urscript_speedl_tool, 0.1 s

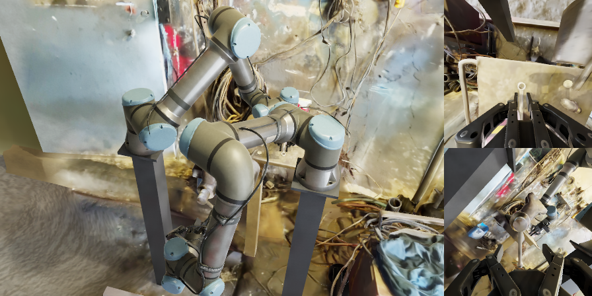R -58 1210 1007, 32 0 95, 62 -75 -21, 88. L 278 1226 1410, 2 100 7, -99 0 17, 23. Camera 1243, 0 66 76, 100 0 0

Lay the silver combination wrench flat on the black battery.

speedl(in_tool([0.000, 0.000, 0.000, 0.00, 0.00, 0.00]), a=5) # right
rq_move(0) # right
speedl(in_tool([0.000, 0.003, 0.007, 0.00, 0.00, 0.00]), a=5) # left
rq_move(188) # left
